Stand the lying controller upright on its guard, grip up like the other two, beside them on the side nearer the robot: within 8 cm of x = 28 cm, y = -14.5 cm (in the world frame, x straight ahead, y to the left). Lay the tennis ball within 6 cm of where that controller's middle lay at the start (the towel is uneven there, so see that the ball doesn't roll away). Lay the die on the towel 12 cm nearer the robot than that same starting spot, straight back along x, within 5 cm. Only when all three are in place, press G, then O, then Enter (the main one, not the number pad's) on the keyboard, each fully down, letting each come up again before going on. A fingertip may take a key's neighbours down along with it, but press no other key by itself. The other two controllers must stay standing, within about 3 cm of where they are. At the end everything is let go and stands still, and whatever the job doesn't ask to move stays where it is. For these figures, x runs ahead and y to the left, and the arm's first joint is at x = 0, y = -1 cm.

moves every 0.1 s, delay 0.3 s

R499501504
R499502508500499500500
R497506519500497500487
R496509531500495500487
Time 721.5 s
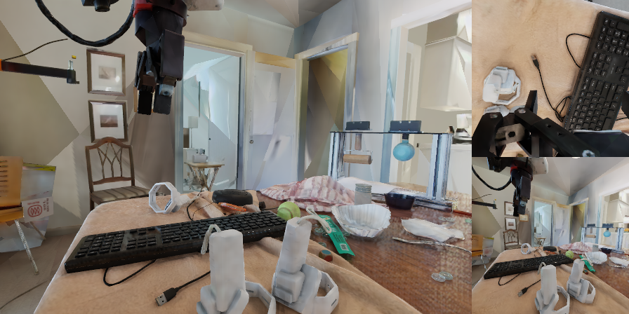C506 R468497347492600499443496582088e383400275

R495512542500494500490
R494513549499493500500
R496512548499494501500
R496512550499495501500
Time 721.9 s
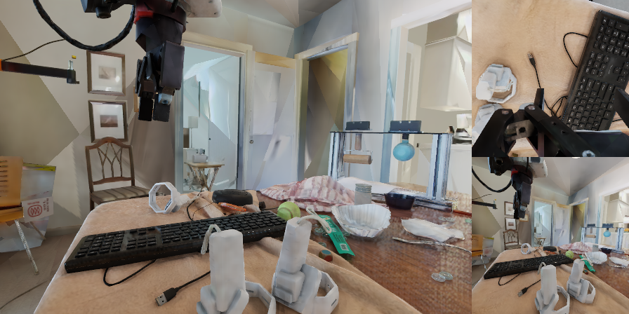C506 R467499351492600498440497580075e385399276

R496512551499495501500
R496513553499495501500
R497510543500496501500
R497511544500496501500
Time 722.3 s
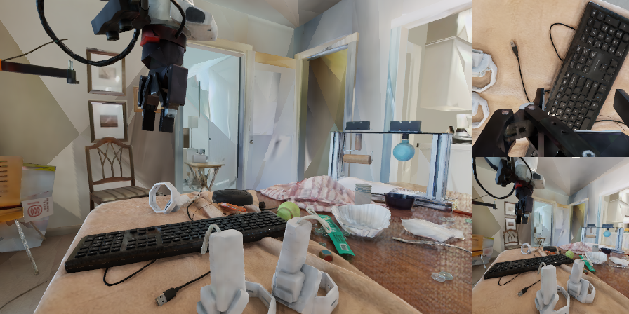C506 R465503363493600496433498575075e392397283

R496511546500496501500
R495512551500495501500
R495510543500497501500
R495511544500496501500
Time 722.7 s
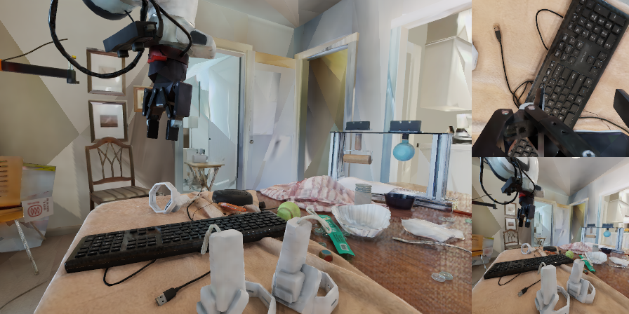C506 R463507376493600495428498570075e400396292

R496512546499496501500
R496512551499495500500
R497510543499496500500
R498512543499496500500
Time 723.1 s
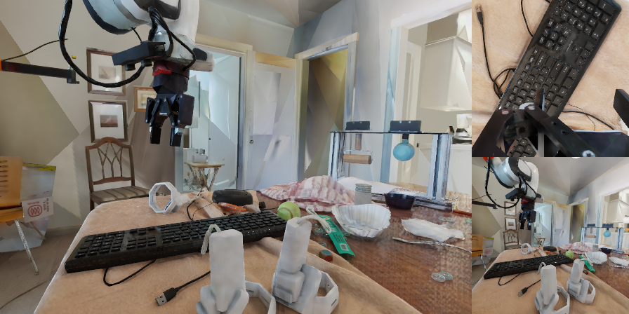C506 R461510386493600494425498566075e405396299

R499513544499495499500
R498514549499494499500
R499511541499496499500
R498512543499496499500
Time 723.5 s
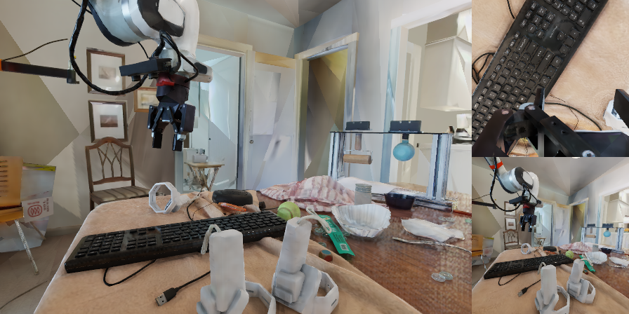C506 R459513398492599494421498561075e411398307

R499513545499495499500
R498514550499494499500
R498512541498496499500
R498513543498496499500
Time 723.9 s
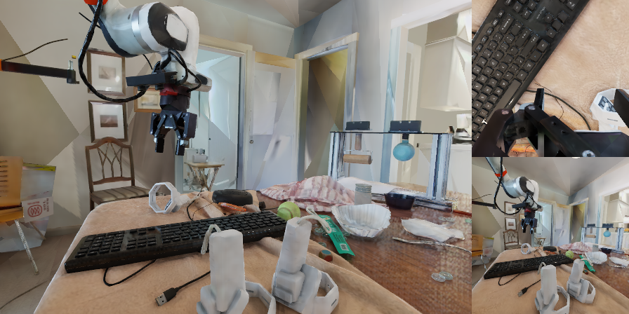C506 R458517410493599493417498555075e417401316

R498513544498495499500
R497513548498495499500
R497511538497496500500
R496512539497496500500
